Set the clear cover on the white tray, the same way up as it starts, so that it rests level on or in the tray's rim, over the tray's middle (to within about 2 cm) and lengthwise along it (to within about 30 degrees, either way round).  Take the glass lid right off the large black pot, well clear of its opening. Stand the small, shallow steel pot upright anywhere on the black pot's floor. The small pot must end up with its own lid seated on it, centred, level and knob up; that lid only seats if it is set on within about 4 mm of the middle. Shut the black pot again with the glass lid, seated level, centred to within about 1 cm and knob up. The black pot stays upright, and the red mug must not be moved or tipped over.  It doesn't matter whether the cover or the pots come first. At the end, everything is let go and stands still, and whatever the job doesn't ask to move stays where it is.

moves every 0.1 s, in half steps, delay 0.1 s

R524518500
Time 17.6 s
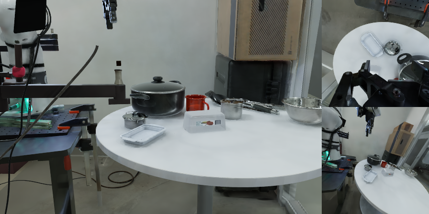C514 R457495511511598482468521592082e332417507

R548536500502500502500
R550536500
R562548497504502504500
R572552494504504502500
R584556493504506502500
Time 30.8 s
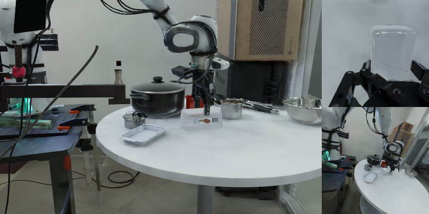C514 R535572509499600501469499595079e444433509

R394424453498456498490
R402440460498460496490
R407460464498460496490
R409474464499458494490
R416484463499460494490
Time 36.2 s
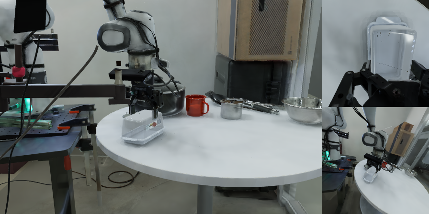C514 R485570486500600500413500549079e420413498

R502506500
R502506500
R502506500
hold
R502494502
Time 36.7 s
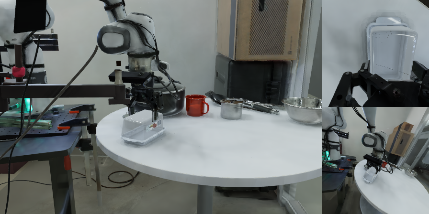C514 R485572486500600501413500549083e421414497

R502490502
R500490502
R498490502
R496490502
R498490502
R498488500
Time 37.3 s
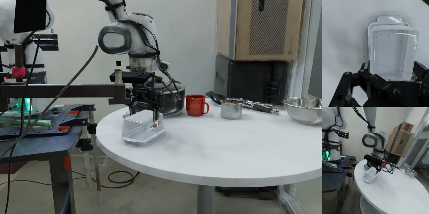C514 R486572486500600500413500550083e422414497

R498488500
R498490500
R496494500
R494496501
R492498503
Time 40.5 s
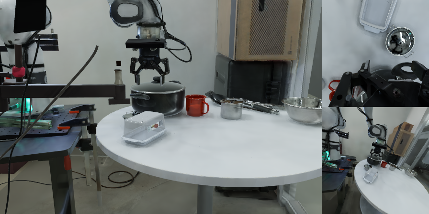C514 R489548523499600498402500520083e403405512

R515470579504486500500
R515470583504484500500
R516468591504482500500
R515474579504486500500
R515478583504486500500
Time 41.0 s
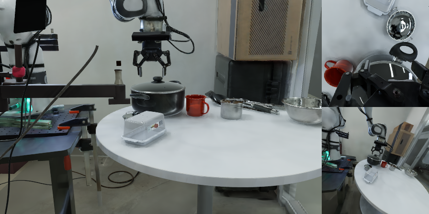C514 R491543537500600498400500509083e401405515

R516482587504486502500
R518484597504484502500
R517490585504486502500
R520498589504486502500
R522506586504486502500
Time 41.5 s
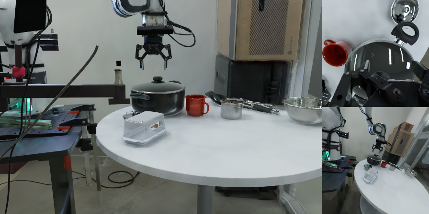C514 R492538551501600499400501498083e401405518

R522510586502486502500
R523514578502486502500
R521514562502488504500
R521514552502490504500
R520514542500492502500
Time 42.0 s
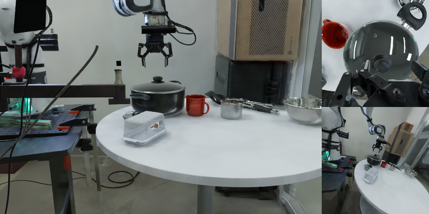C514 R493537564501600500401500490083e405406519

R519514538500494502500
R515514537
R515514535502496502500
R515512535502494500500
R515512533
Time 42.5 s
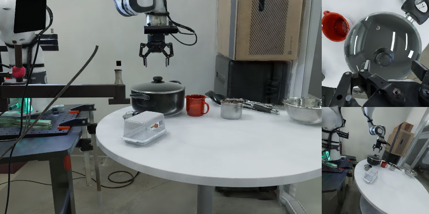C514 R494537569500600500401500487083e408407520

R513512531
R512514525
R512514519
R513514515
R513512515
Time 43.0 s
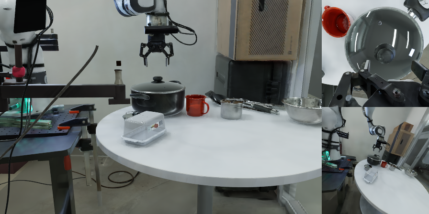C514 R494537572500600500401500485083e409407520

R511512513
R509512511
R507510507
R506506503
R506502499
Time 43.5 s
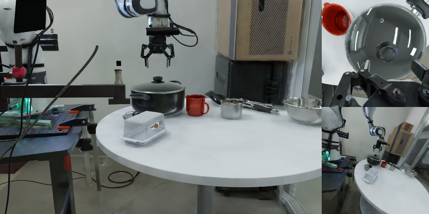C514 R495539573500600500401500485083e411408521

R504498498
hold
hold
hold
hold
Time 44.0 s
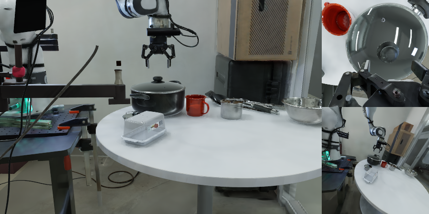C514 R496539574500600500401500485083e412409521

R500516496500498500488
R499530494500498500488
R499542494500498500490
R498542498
R496540500
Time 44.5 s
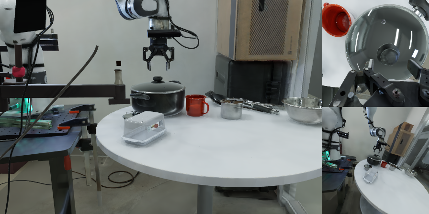C514 R496541573499600499401499484070e413409521

R496536500
R494530501
R494528501
R494528499
R494528499
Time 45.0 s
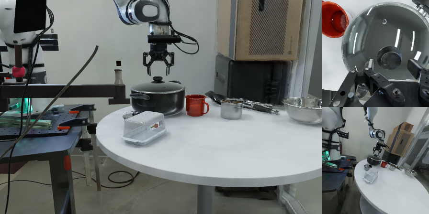C514 R496546572499600499401499484070e417411521

R494524499
R494518501
R494512501
R496510500
R496508500
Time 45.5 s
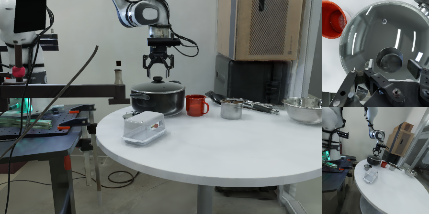C514 R496549572499600499401499484070e418412521

R496508500
R496506500
R496504498
hold
hold
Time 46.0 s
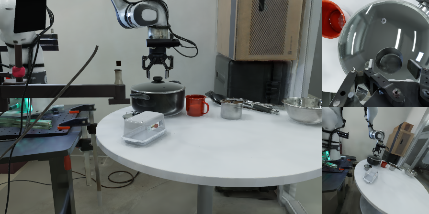C514 R495550572500600500401500484070e418412521

hold
hold
R500498500500500500460
R500498500500500500460
R500498500500500500460
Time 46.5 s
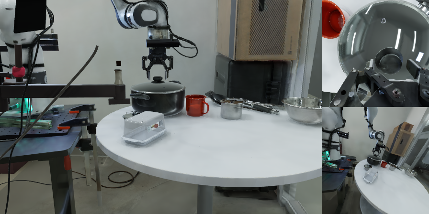C514 R495550572500600500401500484062e418412521

R500498500500500500460
R500498500500500500460
R500498500500500500460
R500498500500500500460
R500498500500500500460
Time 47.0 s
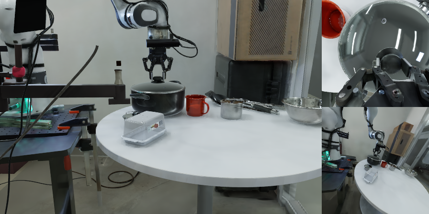C514 R495550572500600500401500484044e418412521

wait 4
R498476496
R495452494
R510418473
R522388452
R536388435
R546400430
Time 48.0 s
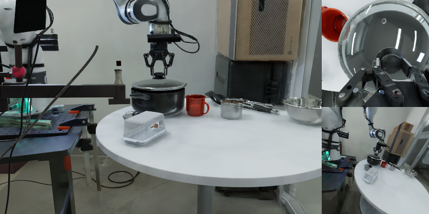C514 R497543568500600500401500485044e415410520

R548422432
R534448457
R538468457503498506490
R542482452505498506490
R553488441505498506490
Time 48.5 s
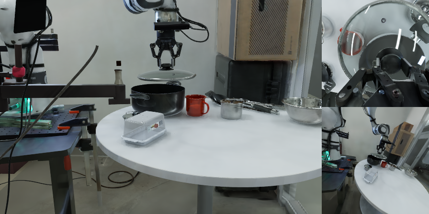C514 R505534555502600498401502485044e410408517

R548492454505496506490
R552496451505496506490
R556500449505496506490
R561502441504496504490
R552500453502496504490
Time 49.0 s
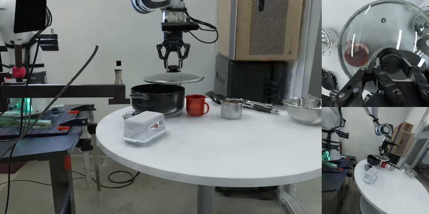C514 R512535543501600499401501486044e414409514

R554500449
R557500445502496504490
R565502434500494504490
R554500447500494504490
R557502443500496504490
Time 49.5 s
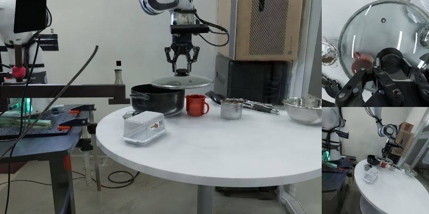C514 R520537532501600500401501486044e419412511

R559502441500496504490
R564502432500494504490
R553500445500494504490
R557502443502494504490
R559504441500494504490
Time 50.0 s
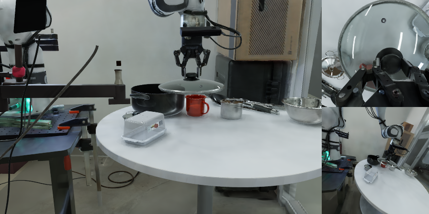C514 R528539520501600500401501486044e425416507

R566506432
R555504445
R557516445
R557528445
R561538441
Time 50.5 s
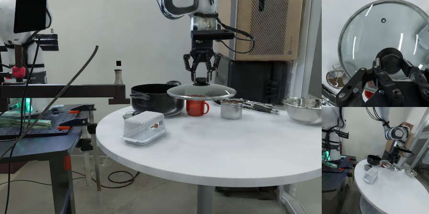C514 R536542509501600499401501486044e431420503

R550532453
R547546460
R541558466
R541570468
R538556477
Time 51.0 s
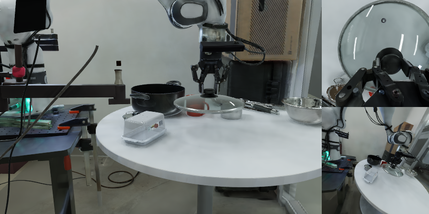C514 R542552501499600499401499486044e439428499

R540560476
R538560479
R536558479
R532554481
R529536485
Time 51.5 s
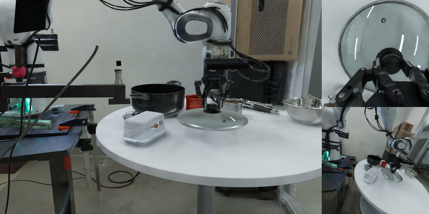C514 R544565497498600499401498486044e445436497

R527528488
R525522490
R523518490
R521518490
R521514490
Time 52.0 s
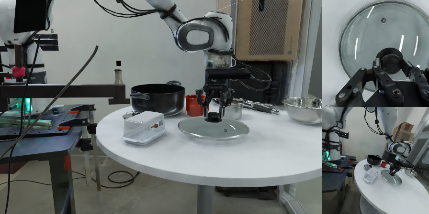C514 R545571496498600500401498486044e448440496

R519514492
R517512492
R516514495
R516510495
R516506495
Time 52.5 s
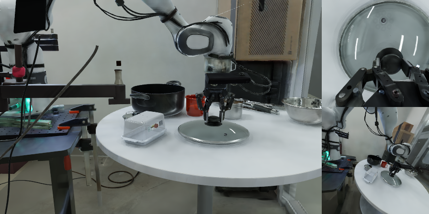C514 R545575495498600500401498486044e449442496

R518500494
R516500495
R516500495
R516500495
R514500495
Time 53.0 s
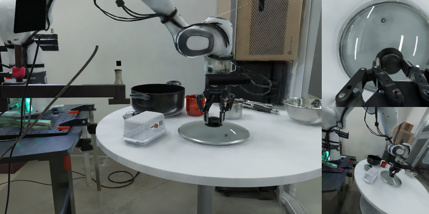C514 R546575495499600500401499485044e449443496

R510500497
R506500499
hold
hold
hold
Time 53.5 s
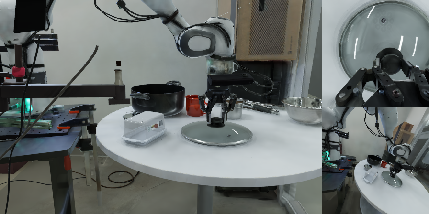C514 R548575494500600500401500484044e450444496

hold
R498498502500500500526
R498498502500500500526
R498498502500500500526
R494500503500500500519
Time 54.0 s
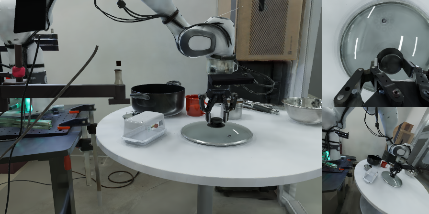C514 R548575494500600500401500484056e450444496

R490504503502500502510
R488506503
R488506503
R488506503
R490504503
R492502501
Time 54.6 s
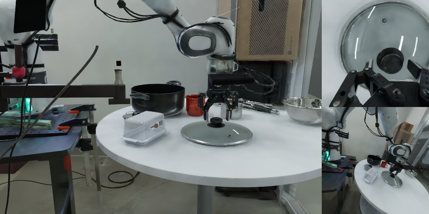C514 R548575494500600500401500483070e450444496

hold
hold
hold
R496474502
R494450505
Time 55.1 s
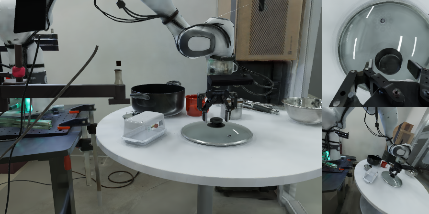C514 R547575494499600500401499483070e449443495

R481418508500502500471
R465394513500502502471
R436410522500502502474
R412434528500502502484
R398462531500502504494
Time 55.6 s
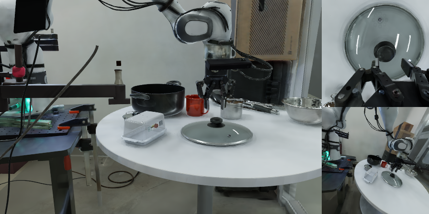C514 R545562496501600500401501483044e444435496

R394484531
R398494533
R400498533502506496500
R402498533502506496500
R402496531502506496500
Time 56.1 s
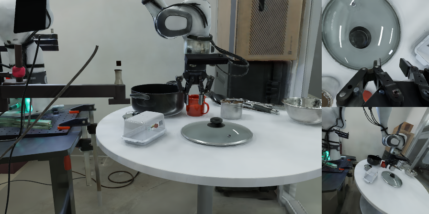C514 R526560502498600500402498481041e434424499

R404494530500506496500
R434492522500506496500
R436490524499508494500
R434492526499508494500
R422494531501506494500
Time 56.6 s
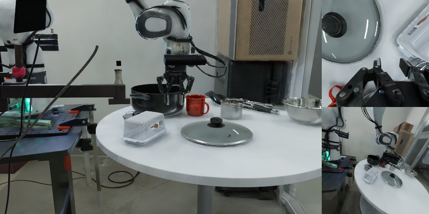C514 R510561506497600500402497481041e426417501

R444492523501506494500
R440492523499506494500
R438490525499506494500
R426492530499506494500
R446490525501506494500
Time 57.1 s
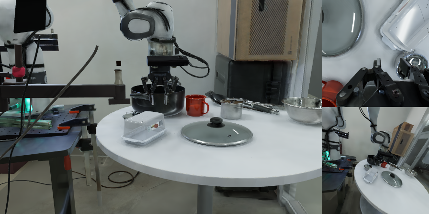C514 R496562511497600500402497481041e419412504

R446490525501506494500
R450488524499506494500
R452490524499506494500
R456490524499506494500
R470490521499506494500
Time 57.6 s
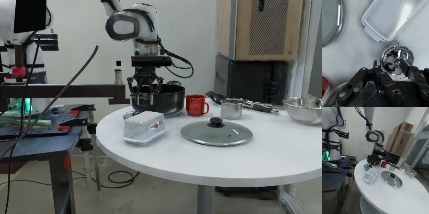C514 R483563514497600500402497481041e413409507

R479488518499506494500
R487488517501506494500
R492488519501506494500
R496490518501504494500
R497490516501504494500
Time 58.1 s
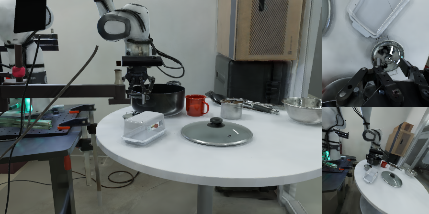C514 R476563516497600500402497483041e409407508

R499490516501504494500
R499490516501502494500
R505490516499502494500
R509490513499502494500
R515490513499502494500
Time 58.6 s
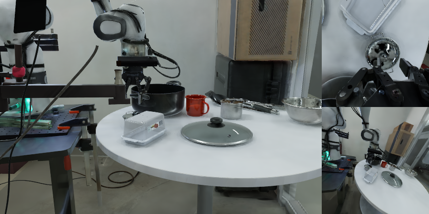C514 R472563517497600500402497483041e407406509

R519490510501502494500
R519490510501502494500
R519492510501502494500
R517492511
R511494507
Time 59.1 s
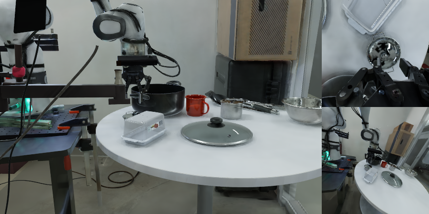C514 R473562518498600500401499483041e407406510

R508496503
R506498501
hold
hold
hold
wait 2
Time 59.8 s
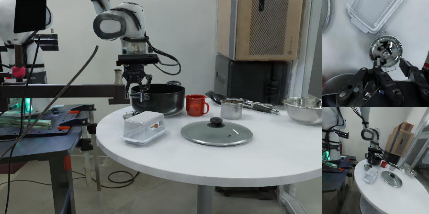C514 R474562519500600500401500483041e406406510

hold
hold
hold
R498504500
R498504500
R498504500
R498504500
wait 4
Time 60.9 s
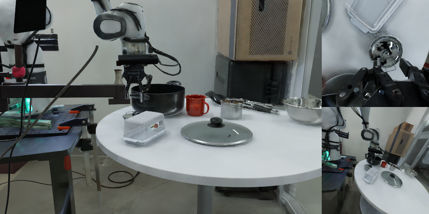C514 R474562519500600500401500484041e407406510

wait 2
R504516500
R504530502
R506532501
R506536501
R506536501
R506534501
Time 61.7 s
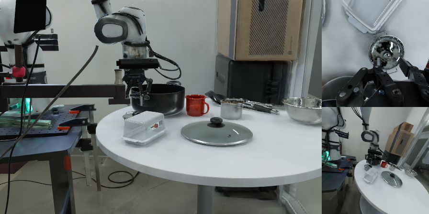C514 R474566519498600500401498484041e411408509

R506528501
R504524502
R504522500
R504522500
R502522500
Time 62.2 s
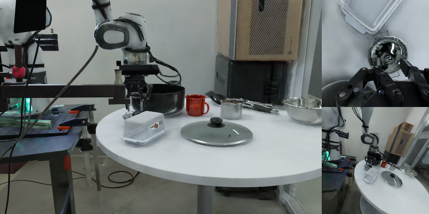C514 R474571519498600500401498485041e417410508

R502516500
R504510502
R504504502
R506502501
R504500500
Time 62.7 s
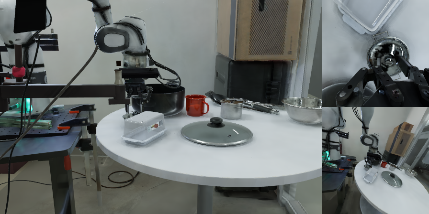C514 R474573519498600501401498485041e419412507

hold
hold
hold
hold
hold
